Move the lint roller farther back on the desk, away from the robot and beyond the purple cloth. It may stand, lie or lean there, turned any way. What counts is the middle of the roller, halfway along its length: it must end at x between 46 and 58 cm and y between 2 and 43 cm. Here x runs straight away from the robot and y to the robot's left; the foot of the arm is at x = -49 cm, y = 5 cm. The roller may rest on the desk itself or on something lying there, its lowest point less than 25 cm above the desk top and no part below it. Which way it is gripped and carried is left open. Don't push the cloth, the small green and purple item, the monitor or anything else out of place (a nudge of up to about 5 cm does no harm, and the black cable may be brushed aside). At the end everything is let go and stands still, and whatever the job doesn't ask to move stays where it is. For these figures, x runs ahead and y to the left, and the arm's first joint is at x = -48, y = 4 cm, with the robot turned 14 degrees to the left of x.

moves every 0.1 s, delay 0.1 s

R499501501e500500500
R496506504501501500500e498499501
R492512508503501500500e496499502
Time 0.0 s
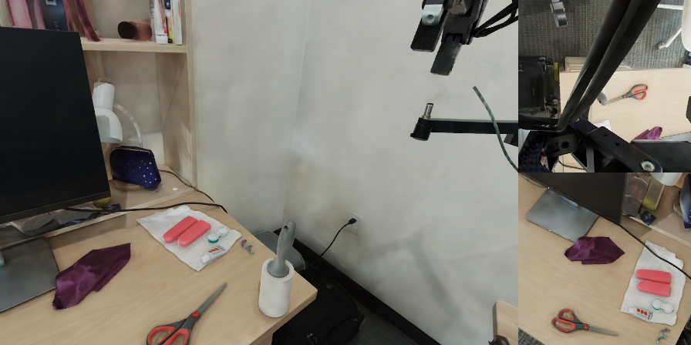C526 R549507330481596481430473434088e637446250

R486521514505502501500e494498503
R481529518508502501500e491497504
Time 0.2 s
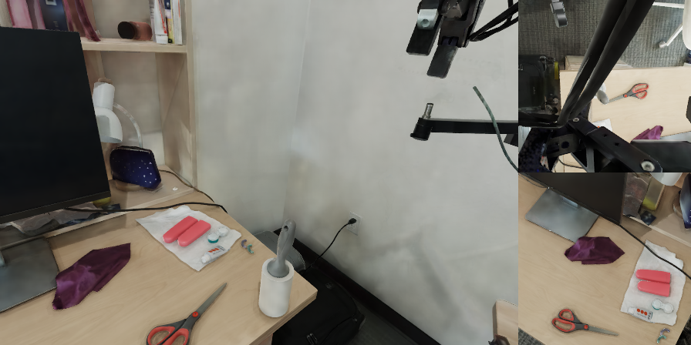C526 R548510332480596483430474434088e636446250

R478536521510503500500e489496504
R477541523511503500500e486496505
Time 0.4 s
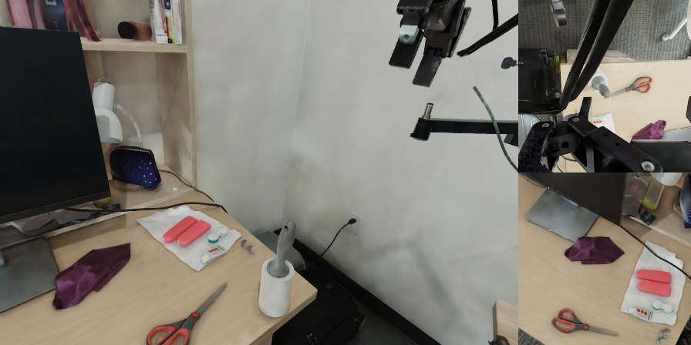C526 R545513334479597486429475434088e635446251

R476545525512504500500e485495506
R477548526514504501500e483495506
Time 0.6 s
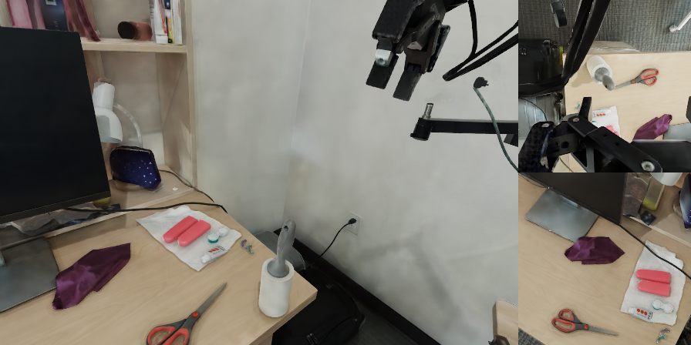C526 R541519337478597491429478434088e633445252

R478551525515503501500e482495506
R480552523515503502500e482496506
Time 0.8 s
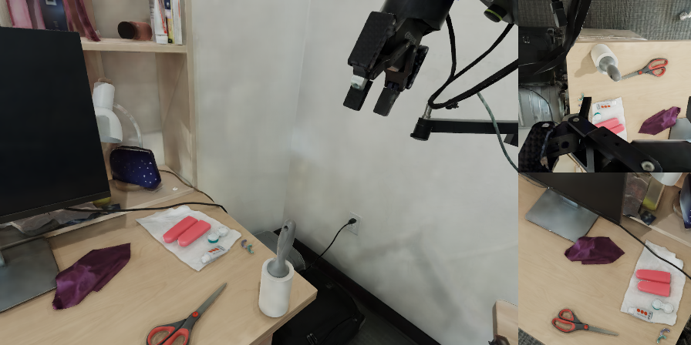C526 R537526341477597498428481433088e631444253

R482551520516502502500e481496507
R484550517516502503500e481496507
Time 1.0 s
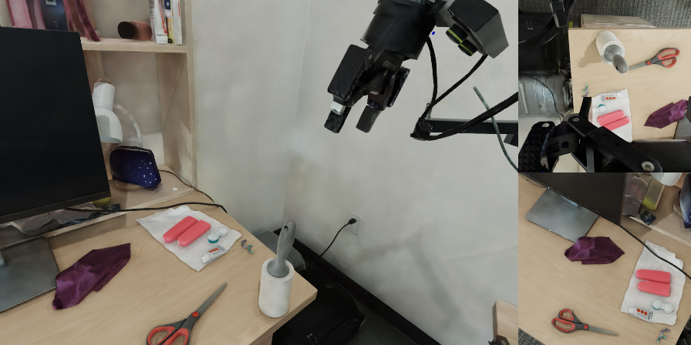C526 R533534344476597505428485433088e628444255

R486547513516501503500e481497507
R488545508515500504500e481497507
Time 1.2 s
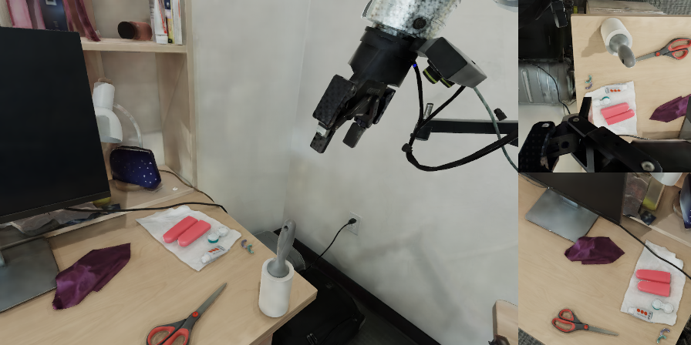C526 R529544347473595515428490432088e624443256

R490541504515499504500e481498507
R493537501514499505500e482498507
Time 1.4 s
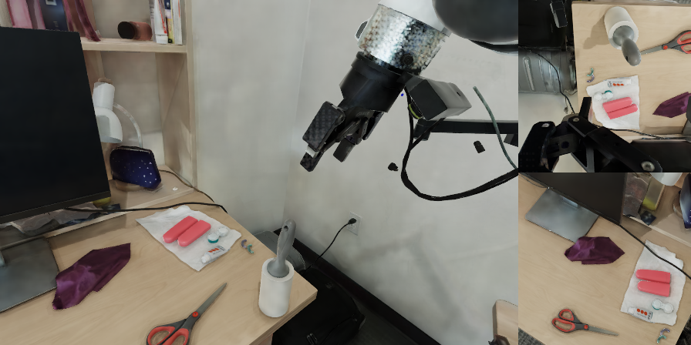C526 R527551347471593521428493431088e621442258

R495533497513498505500e483498507
R497528494512498506500e485499507
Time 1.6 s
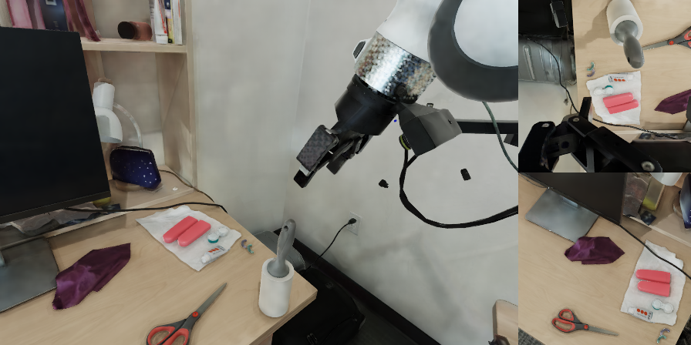C526 R526555347469591526429495430088e619442259

R498524492511498506500e486499506
R499519491510498505500e487499505
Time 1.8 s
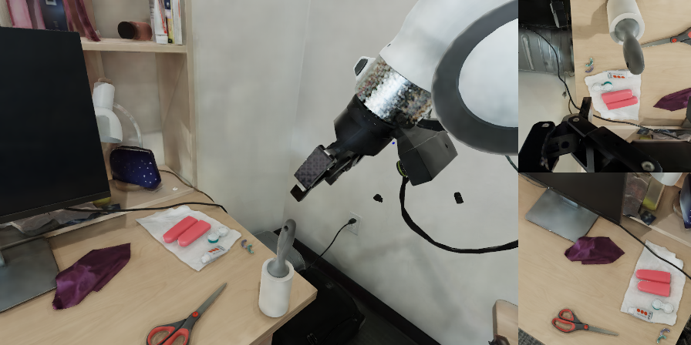C526 R525559346465589531430497429088e617442260

R500515490508498505500e489500504
R501511491506498504500e491500504
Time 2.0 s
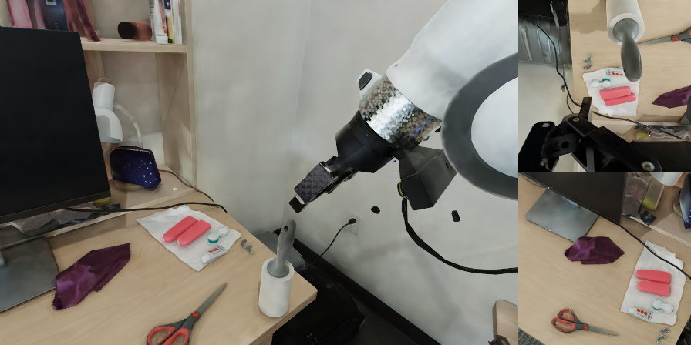C526 R524563344462586535431499427088e615442261

R501508493505499504500e493500503
R501504496504499503500e495500501
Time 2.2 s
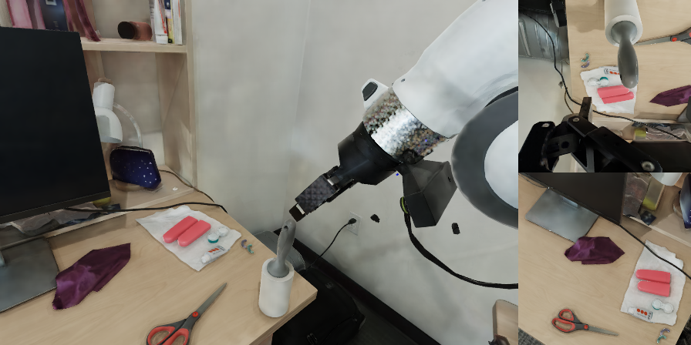C526 R524565343461585536432500427088e614442262

R501501499503500502500e497500500
hold
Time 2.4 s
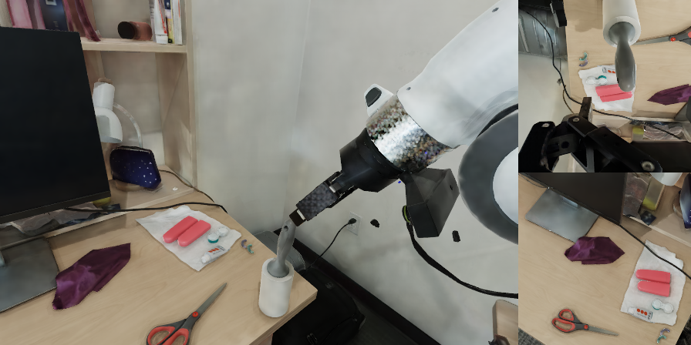C526 R524565342459583537432500426088e613442262

R501498502
R501498503
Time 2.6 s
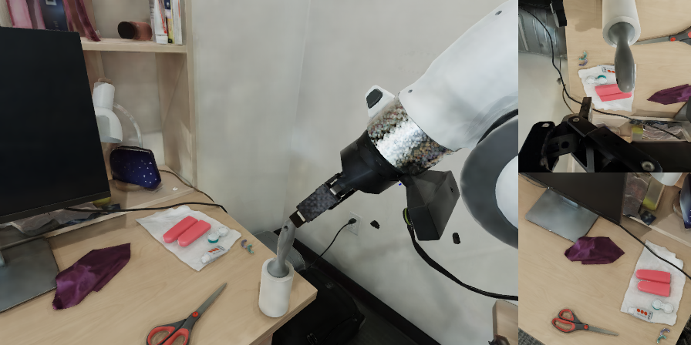C526 R524566342459583537433500426088e613442262

R501499502
R501499502
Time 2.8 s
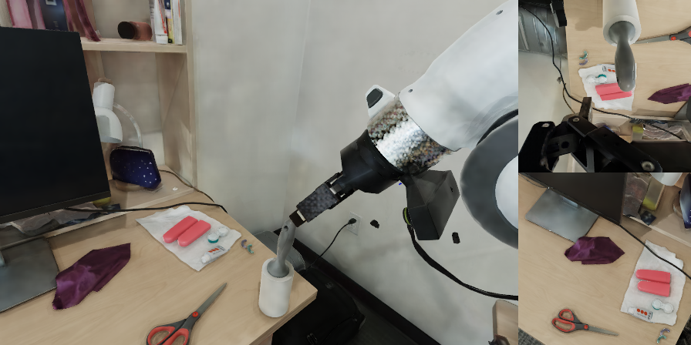C526 R524565342459583538433500426088e613442262

hold
hold
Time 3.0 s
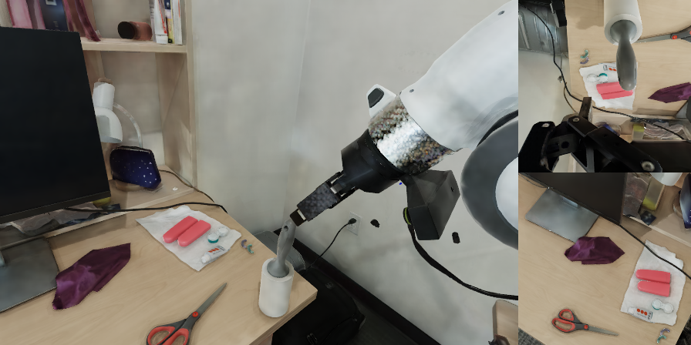C526 R524565342459583538432501426088e612442262

hold
hold
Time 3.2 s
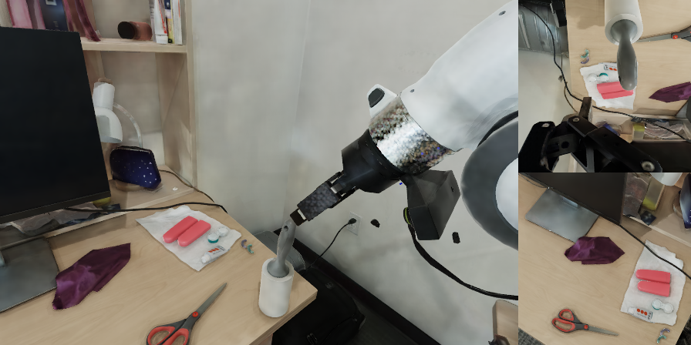C526 R524565342459583539432501426088e612442262

R496514503500500500482
R492528507501500501482
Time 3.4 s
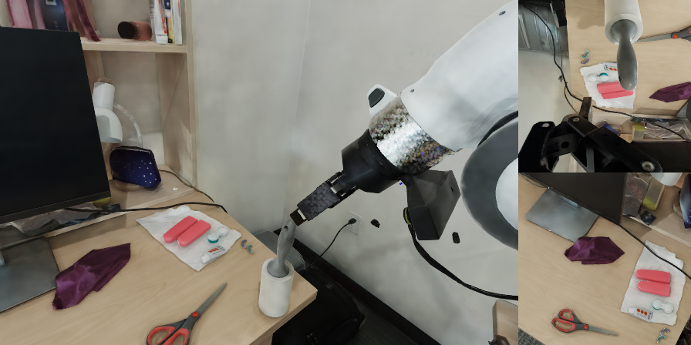C526 R524565342459582539432500427087e612442262

R492530508500500501485
R489539511500500501500
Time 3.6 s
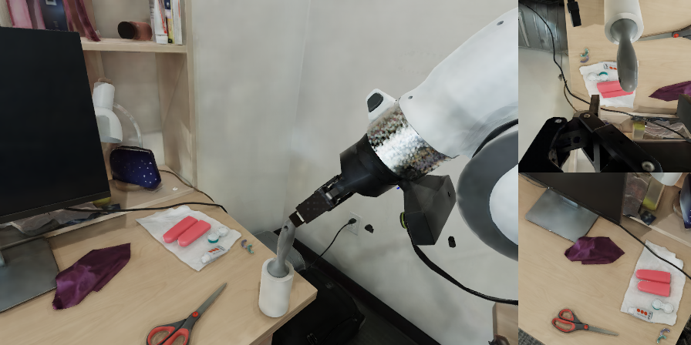C526 R524568343458582539432500427072e609442265

R485542514
R485534515
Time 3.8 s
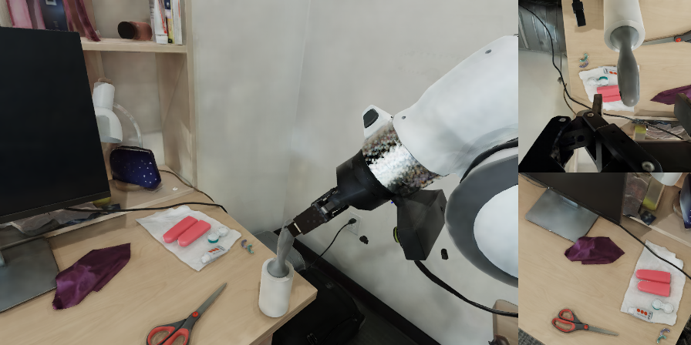C526 R523573343457581540432500427070e603443270

R483534517501499501500
R482533518
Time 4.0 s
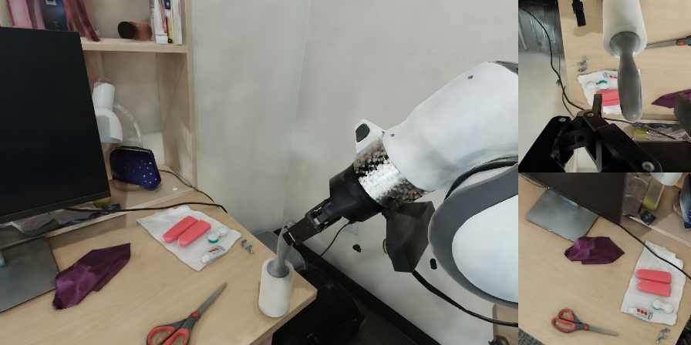C526 R522578344457581540432500427070e597445276

R484529517
R485526516
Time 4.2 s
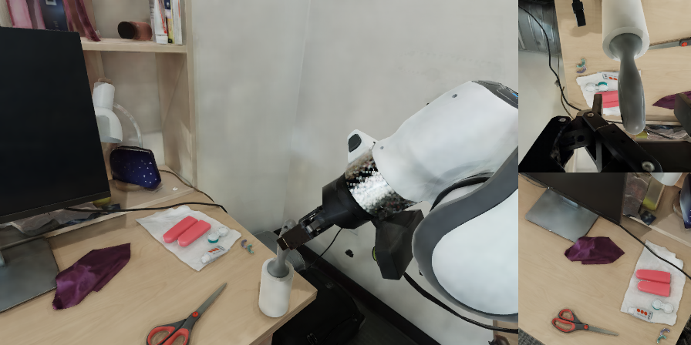C526 R520582346456581540432499427070e592447281

R487519515501499500490
R489513513502499500490
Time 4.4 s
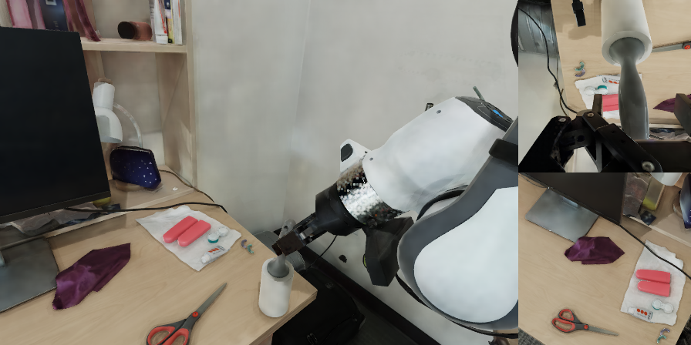C526 R518586347456581540432499427069e588449285

R492508511502499500482
R495505509502499500491
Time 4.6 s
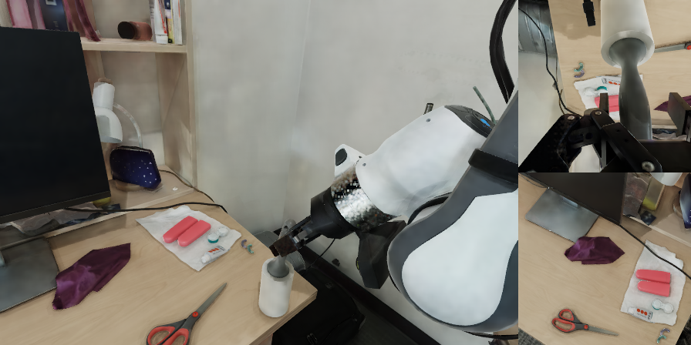C526 R517588348456580540432499427058e585451288

R496502507501499500460
R497500506501499499460
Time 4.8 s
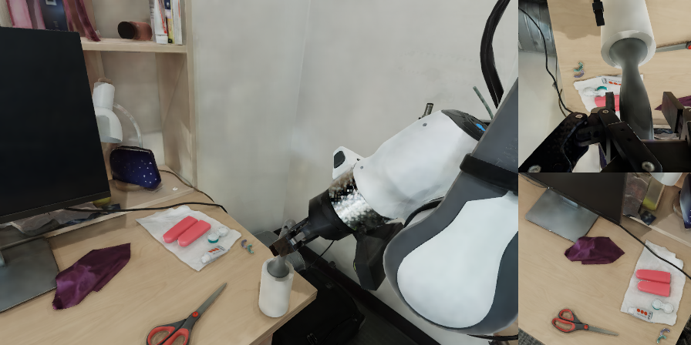C526 R517589349456580541431499427047e584452289

R497499506501499499460
R497499506501499499464
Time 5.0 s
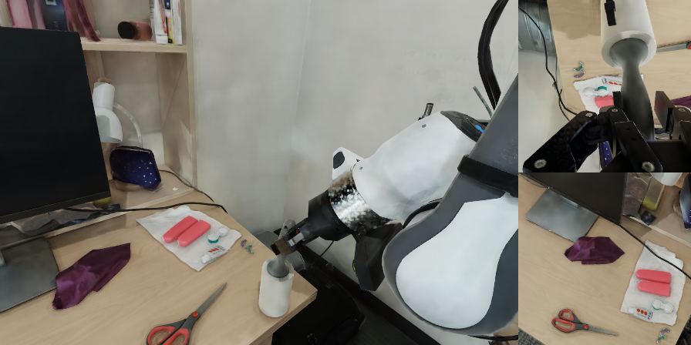C526 R517589349456580541431499427032e584452289

R498500504501498499472
R497500502501498499472
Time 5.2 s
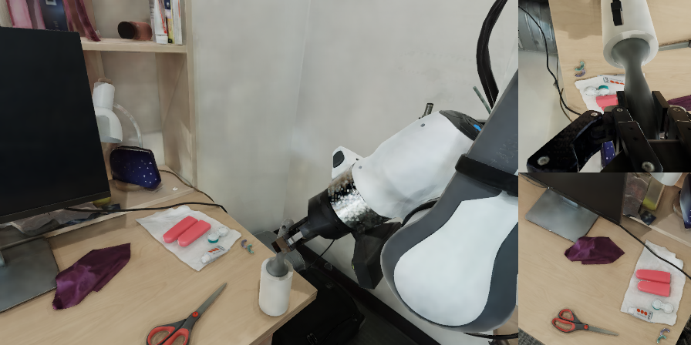C526 R517589350456580541431499428029e584452289

R498500501501498499472
hold
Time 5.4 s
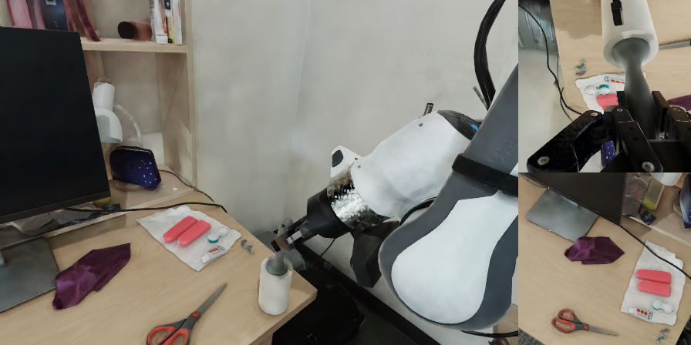C526 R516589350456580541431500427029e584452289

hold
hold
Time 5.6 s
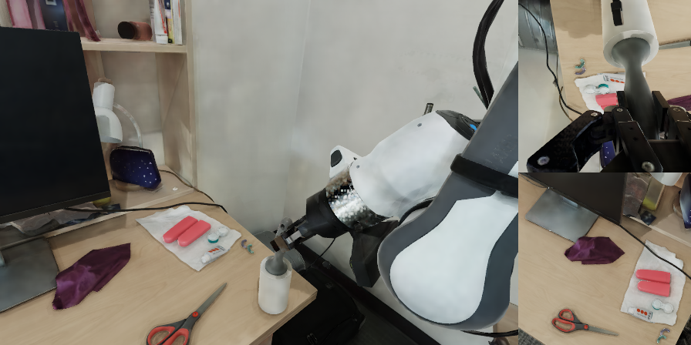C526 R516589350456580541432500427029e584452289

hold
R500492500
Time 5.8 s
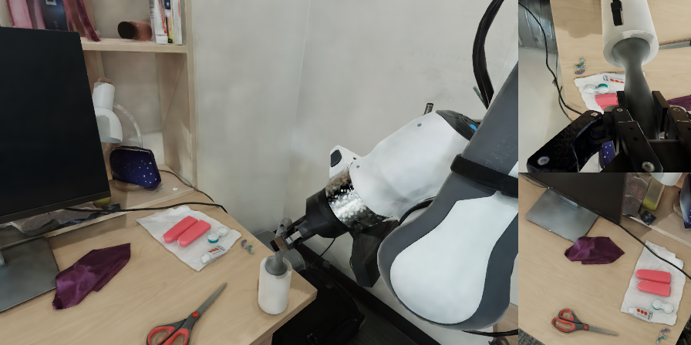C526 R516589350456580541432500426029e584452289

R500485500
R498470503
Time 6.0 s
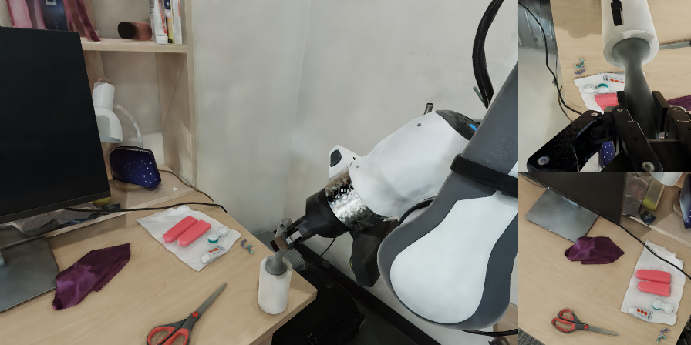C526 R516589350456580541432501426029e584452289

R497456505
R496452508
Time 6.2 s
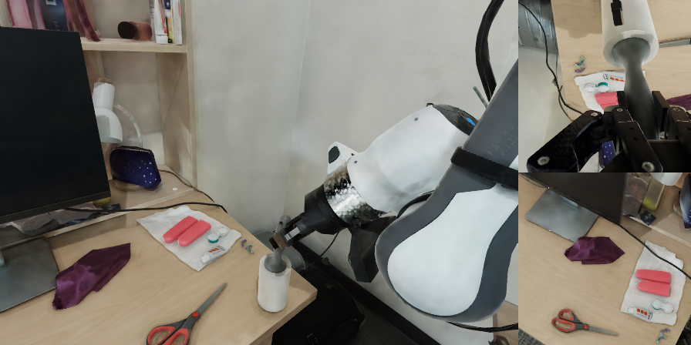C526 R515587351456580541432501426029e585451287

R496454509
R499467505
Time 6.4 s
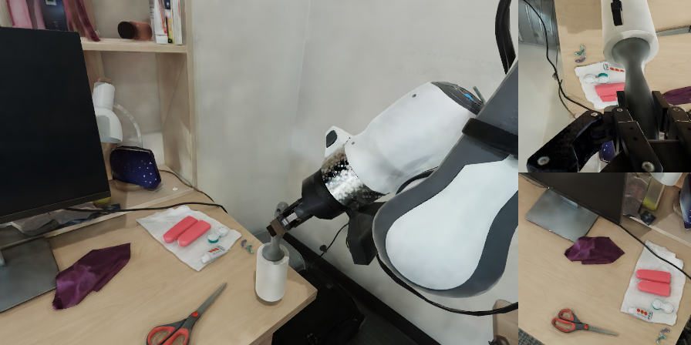C526 R513580353456580541433501426029e589449284

R502480502
R504491499
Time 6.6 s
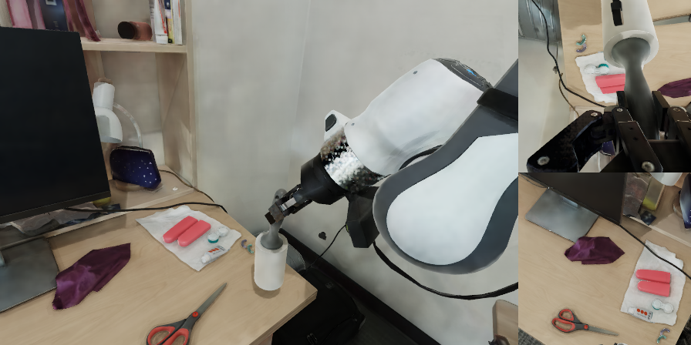C526 R512576354455579541433501426029e593447281

R505496498
R505497498
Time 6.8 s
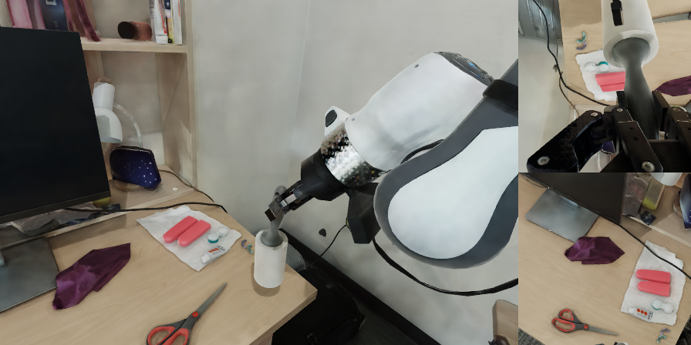C526 R512575354455579541433501425029e593446280

R505497499
R504496499
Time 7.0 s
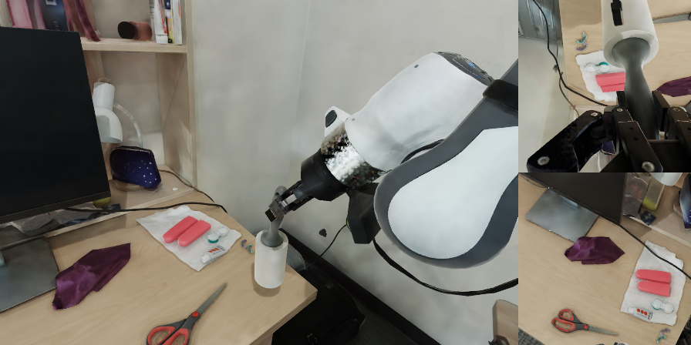C526 R513575354456580541433501425029e593446280

R503496498
R502497497
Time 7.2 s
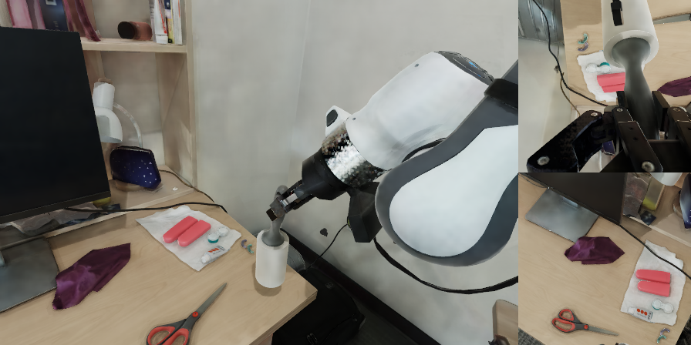C526 R513575355456580541433501426029e594446280

R501498496
R500499496
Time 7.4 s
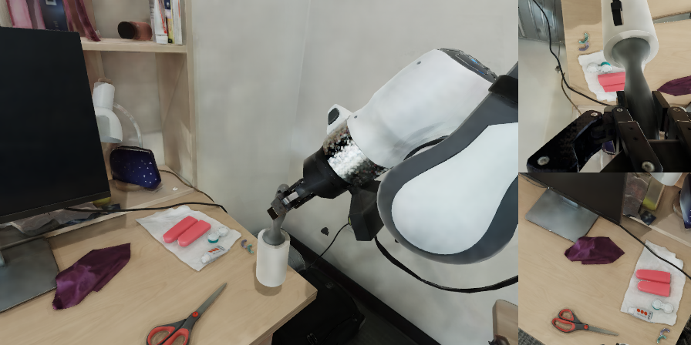C526 R513574355456580541432501426029e595446280

R500500498
hold
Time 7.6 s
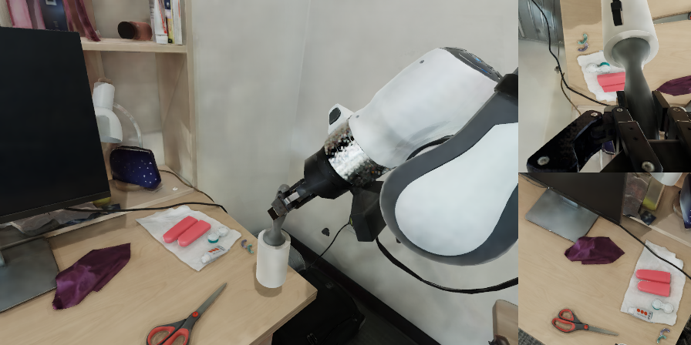C526 R514574354456580541432500426029e595446279

hold
hold
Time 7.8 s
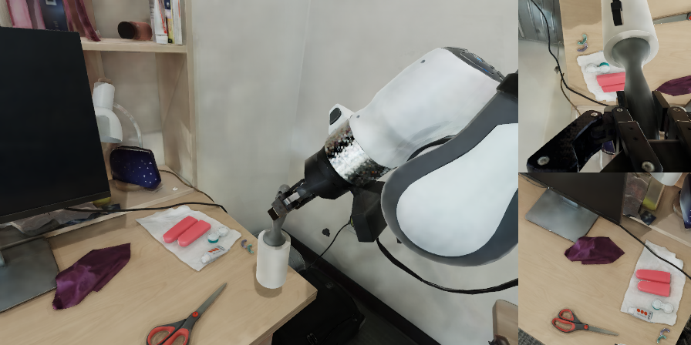C526 R514574354456580541432500426029e595446279

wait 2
R493497513
R486493524
R479489537500501501490
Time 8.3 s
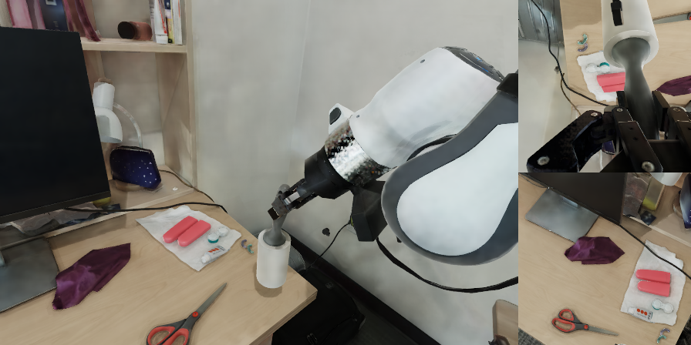C526 R513573354456580541432500426029e595446279

R474488545
R471491548501502501490
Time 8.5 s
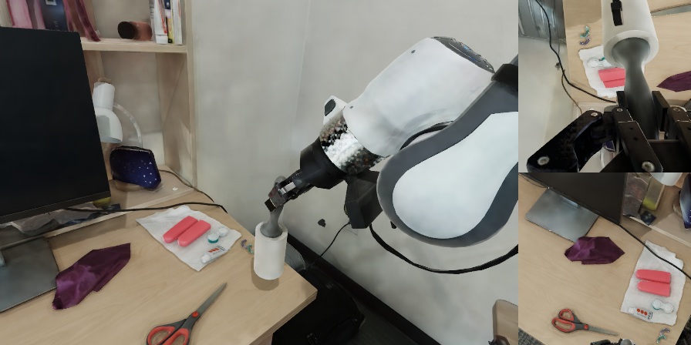C526 R511570360456579541432500427029e596446281

R475498538
R472501536
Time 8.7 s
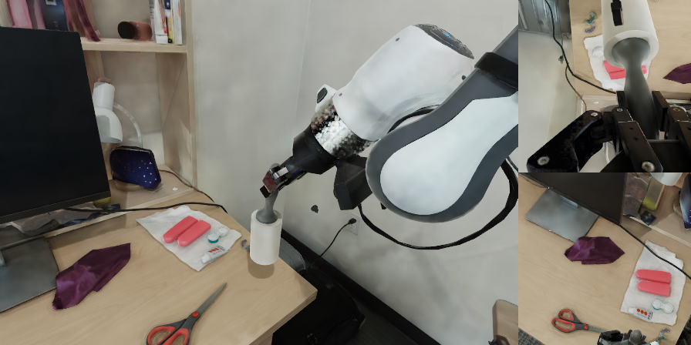C526 R508567367456579543431501428029e595447283

R470502537499501501490
R469499543
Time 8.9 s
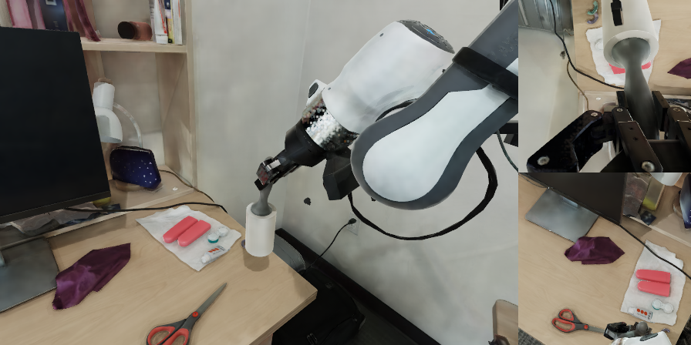C526 R505567370456579543431501428029e593448285

R474500537
R472501539500501501490e483515527
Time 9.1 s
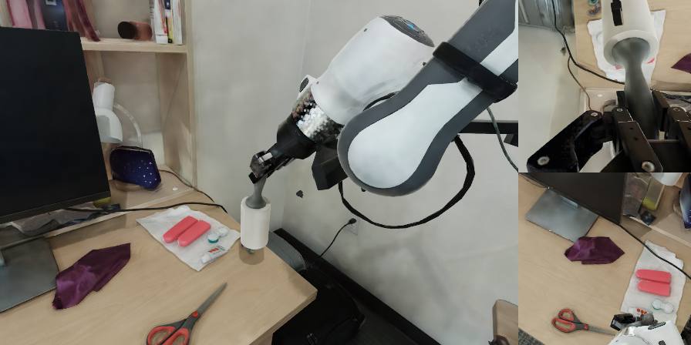C526 R503565376456579543430501428029e593449288

R470502539e480517527
R466501542500501501490
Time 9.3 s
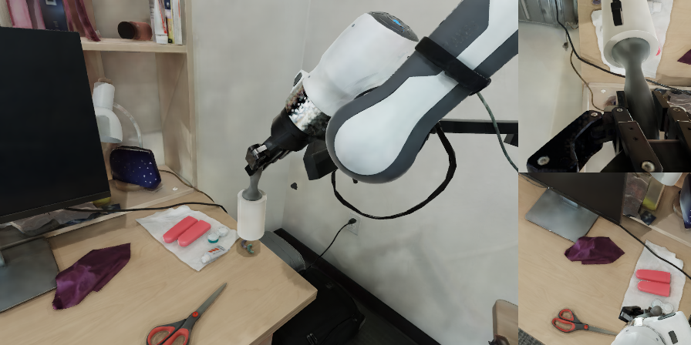C526 R501564380457579544430501429029e592450290

R470503533
R468504535
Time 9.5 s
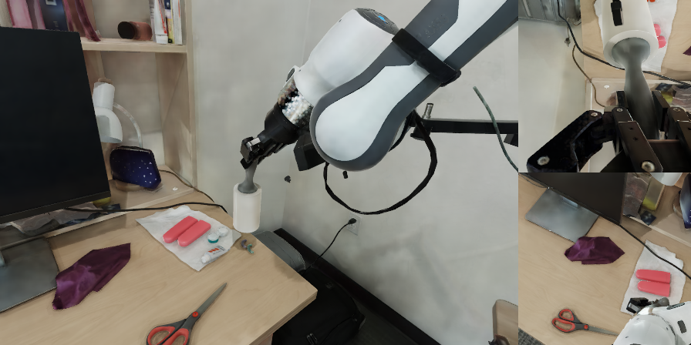C526 R497563386457578544429500430029e590452293

R467505537501500500490
R465504543
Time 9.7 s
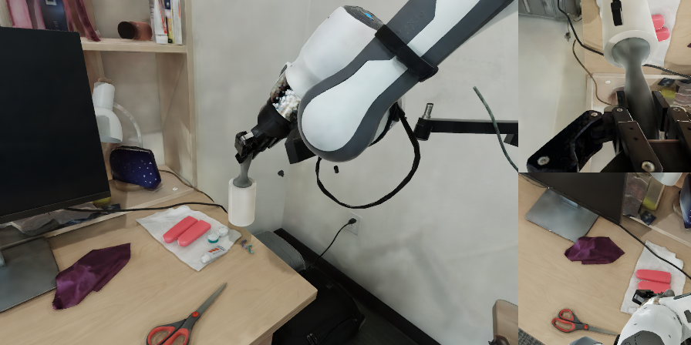C526 R494562390457578545428500430029e588453296

R470506535e481522527
R468507537500500501490
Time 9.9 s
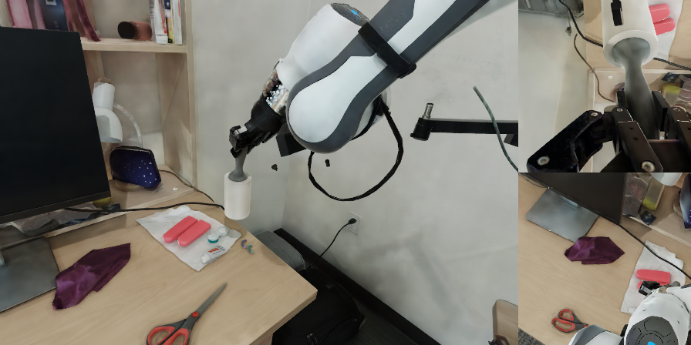C526 R492561394457578545428500431029e587455298

R468508539
R466507544500501501490
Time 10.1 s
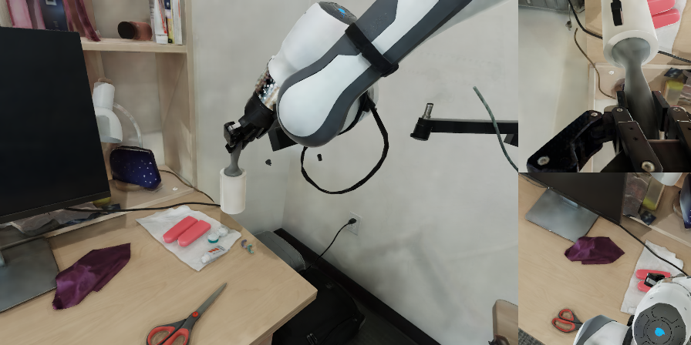C526 R488560400457578545428501431029e585458301

R470508537
R468509538
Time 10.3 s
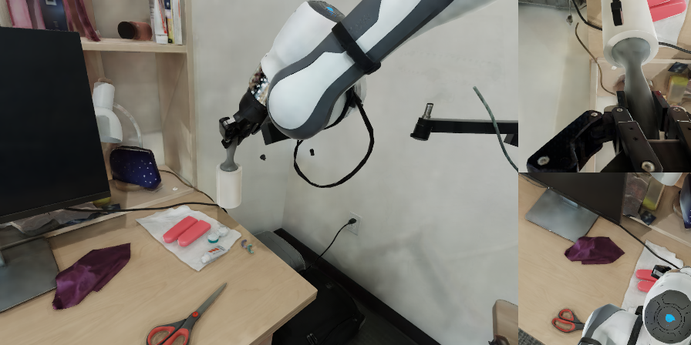C526 R486560404457578546427500431029e584460303

R467511539501500501490
R464510544
